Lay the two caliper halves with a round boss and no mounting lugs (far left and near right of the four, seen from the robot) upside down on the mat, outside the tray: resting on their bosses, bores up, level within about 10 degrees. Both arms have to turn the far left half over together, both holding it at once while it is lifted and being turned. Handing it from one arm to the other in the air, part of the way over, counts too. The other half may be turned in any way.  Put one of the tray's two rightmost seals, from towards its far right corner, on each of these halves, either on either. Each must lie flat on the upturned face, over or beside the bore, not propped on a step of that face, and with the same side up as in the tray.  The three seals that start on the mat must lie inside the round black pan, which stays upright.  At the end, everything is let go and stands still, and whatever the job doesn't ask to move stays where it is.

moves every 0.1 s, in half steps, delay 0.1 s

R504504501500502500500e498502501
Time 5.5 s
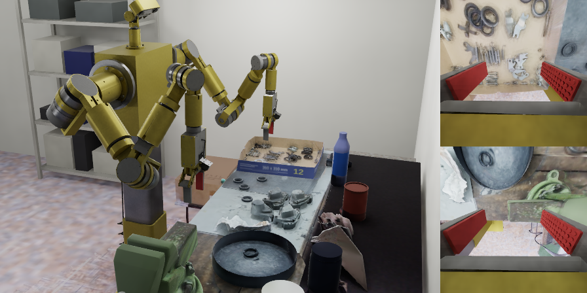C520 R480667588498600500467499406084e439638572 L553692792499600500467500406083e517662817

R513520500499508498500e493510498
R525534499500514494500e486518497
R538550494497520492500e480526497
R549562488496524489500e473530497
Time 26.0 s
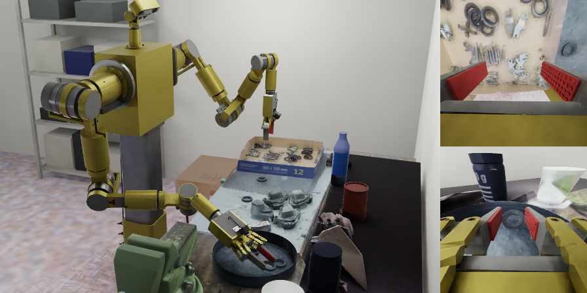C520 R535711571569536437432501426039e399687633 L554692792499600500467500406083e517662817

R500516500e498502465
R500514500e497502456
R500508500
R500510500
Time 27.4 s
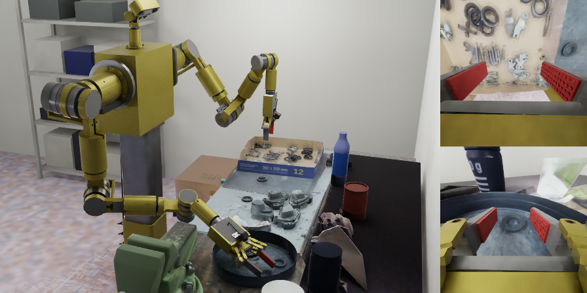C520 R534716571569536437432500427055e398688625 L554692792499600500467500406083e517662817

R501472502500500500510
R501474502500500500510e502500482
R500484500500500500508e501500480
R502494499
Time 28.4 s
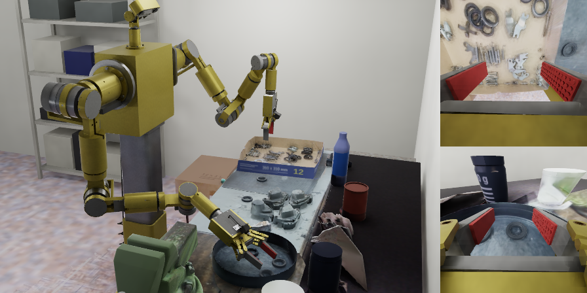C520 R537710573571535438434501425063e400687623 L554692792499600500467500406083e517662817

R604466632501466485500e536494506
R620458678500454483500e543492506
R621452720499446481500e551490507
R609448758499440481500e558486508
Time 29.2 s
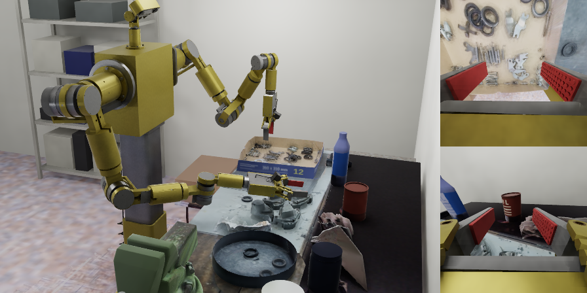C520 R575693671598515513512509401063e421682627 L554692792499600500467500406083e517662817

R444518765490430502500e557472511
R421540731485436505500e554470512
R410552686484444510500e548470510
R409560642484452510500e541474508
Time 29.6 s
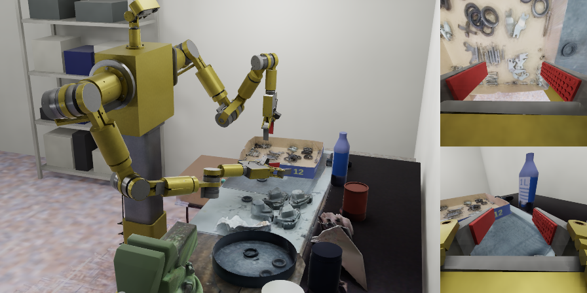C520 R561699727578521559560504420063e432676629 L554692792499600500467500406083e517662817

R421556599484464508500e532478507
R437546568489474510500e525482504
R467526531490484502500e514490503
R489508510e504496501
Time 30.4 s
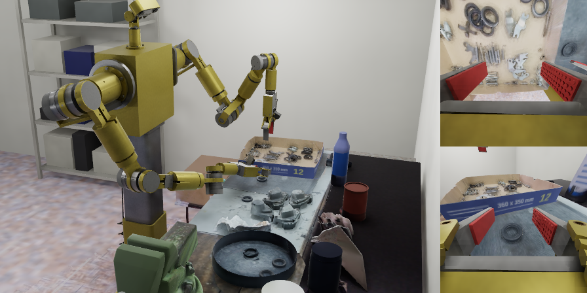C520 R545711748558533574579500438063e439672631 L554692792499600500467500406083e517662817

R497510499
R496520499
R498514501
R498512501
R498516501
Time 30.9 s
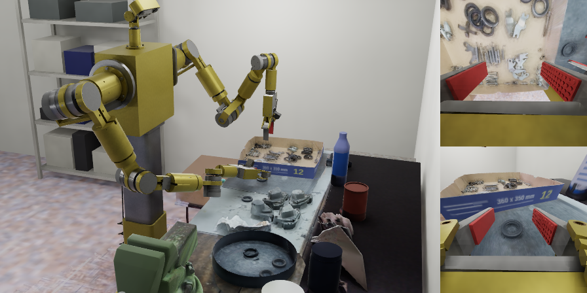C520 R545713748558533574579499438063e436673634 L554692792499600500467500406083e517662817

R498514501
R498510501
R500512500
R501512502
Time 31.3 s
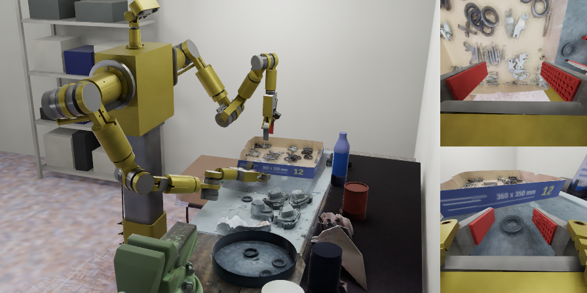C520 R545716748558533574579499438063e434675637 L554692792499600500467500406083e517662817

R501510502
R500506500501500502476
R500502500501500502476
R500500500500500500484
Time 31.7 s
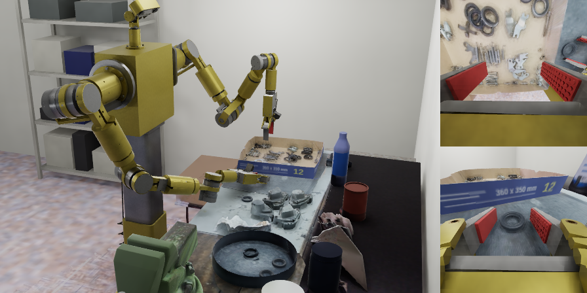C520 R545718748558533574579500438047e433675639 L554692792499600500467500406083e517662817

hold
hold
hold
hold
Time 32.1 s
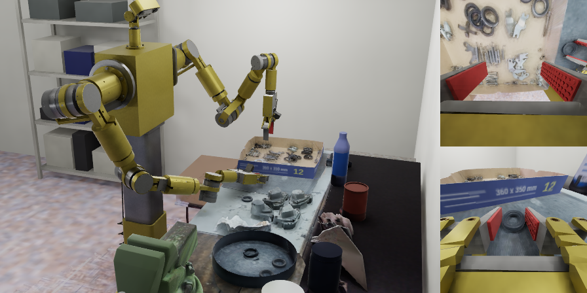C520 R545719748558533574579500438039e433675639 L554692792499600500467500406083e517662817

hold
R500488500
R500476500
R500472500
R500474500
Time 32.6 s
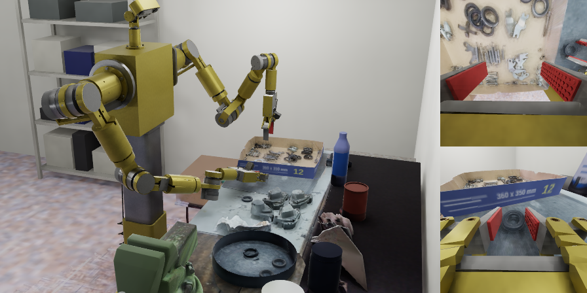C520 R544716748558533574578502438039e435674636 L554692792499600500467500406083e517662817

R500486500
hold
hold
hold
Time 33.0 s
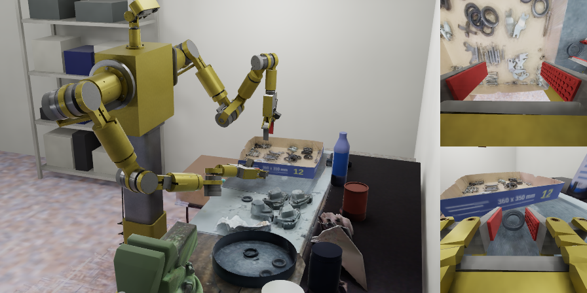C520 R545713748558533574579501438039e437673632 L554692792499600500467500406083e517662817

R505494496501502497500e494504502
R522478484505510496500e490508502
R545458466508520493500e485510501
R565442444511528490500e482514502
R576432417515536488500e474516503
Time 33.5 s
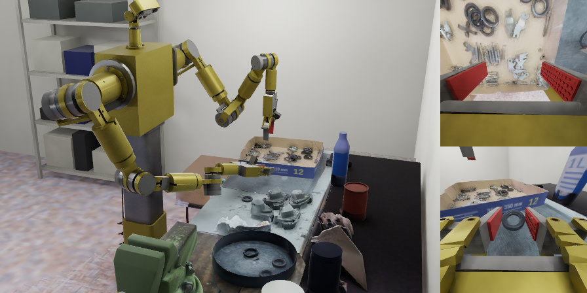C520 R550708744565529570574500432039e436674633 L554692792499600500467500406083e517662817

R581428385515544488500e467520503
R580432352513552489500e463522503
R570444319512558493500e456524508
R551462290514562497500e454522508
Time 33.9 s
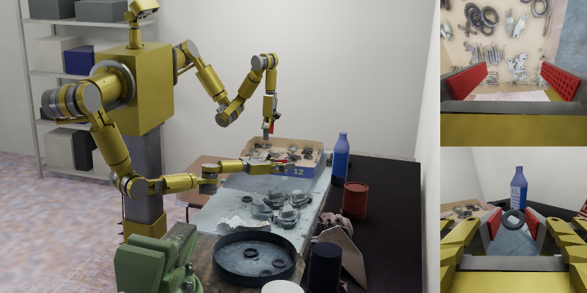C520 R568692719587515546547501412039e430678633 L554692792499600500467500406083e517662817

R529480264511564500500e453522506
R500500249508566505500e451520507
R467522242508568510500e451518507
R436540249507566514500e450516508
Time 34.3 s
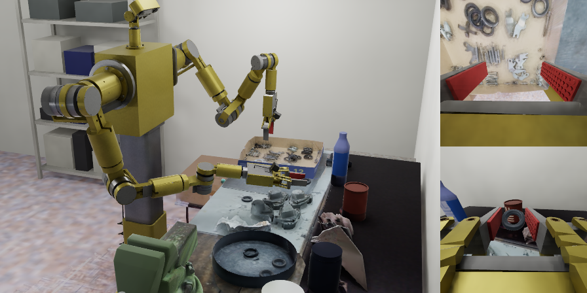C520 R574687660599514493491510401039e418683635 L554692792499600500467500406083e517662817

R408552265507562519500e452514509
R386562288506558523500e454512508
R373564314506552523500e458510507
R372558347506546521500e460508506
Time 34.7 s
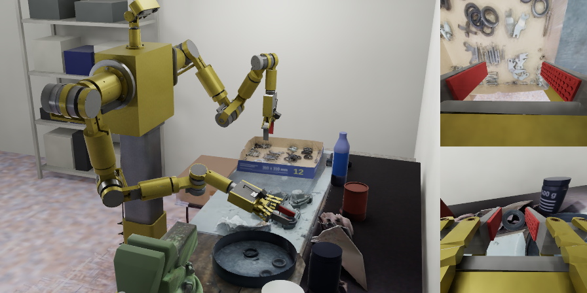C520 R552699609582529450446509417039e408686637 L554692792499600500467500406083e517662817

R379554378506540521500e467506508
R397544410504530518500e472504506
R422530439504520511500e478504504
R454518468503512508500e488502502
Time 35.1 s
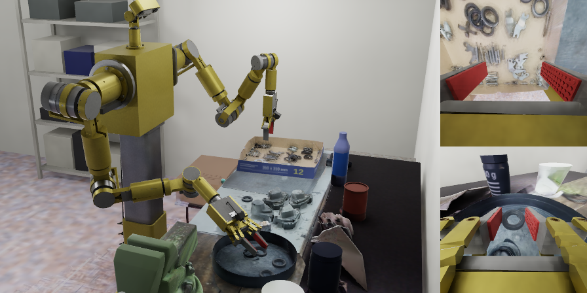C520 R528709585560542432424502435039e402687638 L554692792499600500467500406083e517662817

R484506491e498500501
hold
hold
hold
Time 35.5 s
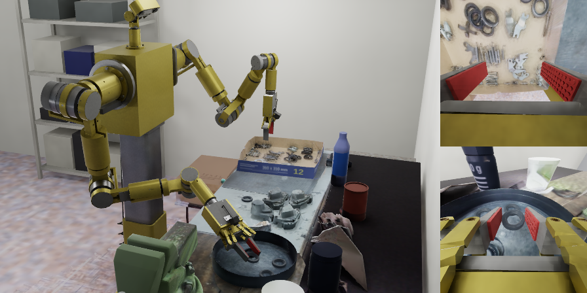C520 R524711582556544430422500438039e400687637 L554692792499600500467500406083e517662817

hold
R500512500
R499522498
R499518498e501504457
R500512500e503504450
R502506499
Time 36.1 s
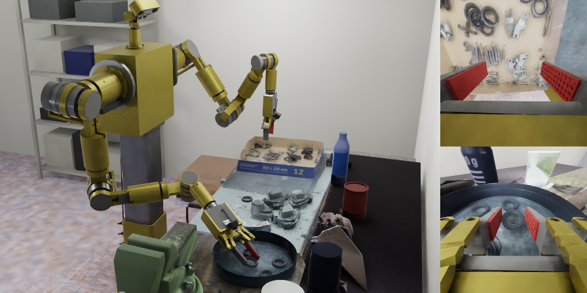C520 R523715581556544430421501438039e400688634 L554692792499600500467500406083e517662817

R500510500
R500506500500500500518
R500500500500500500518e502500482
R500500500500500500513e502500482
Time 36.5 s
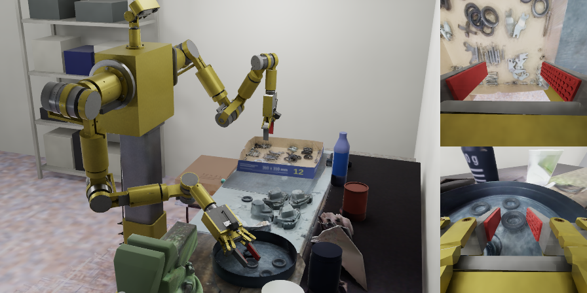C520 R524716582556544430422501438049e400688631 L554692792499600500467500406083e517662817

hold
hold
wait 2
R500488500
R500476500
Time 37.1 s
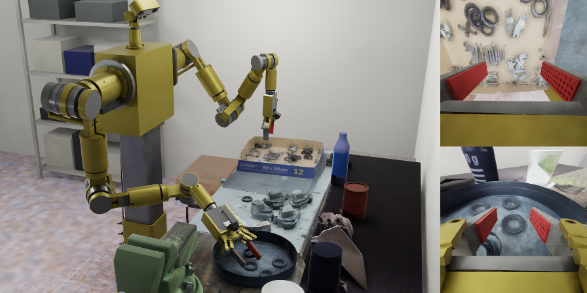C520 R523716581556544430422500438055e401688629 L554692792499600500467500406083e517662817

R503472501499500498515
R503474501499500498515e510498475
R500474500500500500511e512498470
R502470499
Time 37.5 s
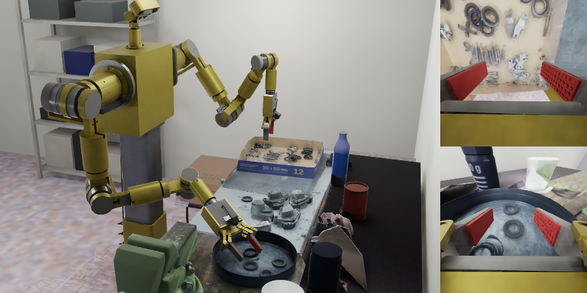C520 R523710581556544429421500438068e402687627 L554692792499600500467500406083e517662817

R501472502
R500472500
R502472499e513496483
R503472501e513496478
